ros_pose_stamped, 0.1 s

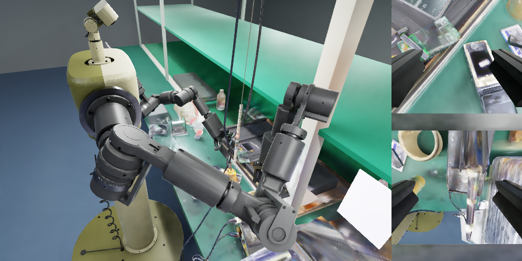R 394 -423 251, -2 0 -100, -3 -100 0, 78. L 490 -62 110, 37 -54 -76, -80 -60 3, 71. Camera 6 -803 828, 31 76 -56, 93 -38 0
right_pose: {position: {x: 0.3945, y: -0.4231, z: 0.2512}, orientation: {x: -1.000, y: 0.015, z: 0.012, w: 0.002}}
right_gripper: {position: 0.0776}
left_pose: {position: {x: 0.4898, y: -0.0620, z: 0.1104}, orientation: {x: 0.840, y: -0.415, z: 0.306, w: 0.168}}
left_gripper: {position: 0.0711}

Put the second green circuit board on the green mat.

left_pose: {position: {x: 0.5180, y: -0.0022, z: 0.1097}, orientation: {x: 0.870, y: -0.372, z: 0.294, w: 0.138}}
left_gripper: {position: 0.0733}
